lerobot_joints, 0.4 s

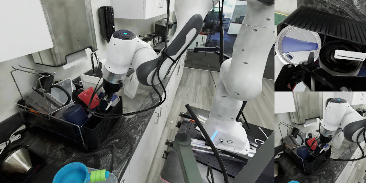R joints 12 -2 18 -140 -25 154 31, 486 263 332, 36 -2 -93, -30 95 -13, 88. Camera 94 670 741, 42 -74 -53, -87 -49 0
{"j1.pos": 12.0, "j2.pos": -1.5, "j3.pos": 18.3, "j4.pos": -139.9, "j5.pos": -24.5, "j6.pos": 153.8, "j7.pos": 30.8, "grip.pos": 100}

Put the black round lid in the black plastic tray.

{"j1.pos": 11.7, "j2.pos": 0.1, "j3.pos": 18.3, "j4.pos": -139.1, "j5.pos": -25.2, "j6.pos": 155.1, "j7.pos": 31.2, "grip.pos": 100}
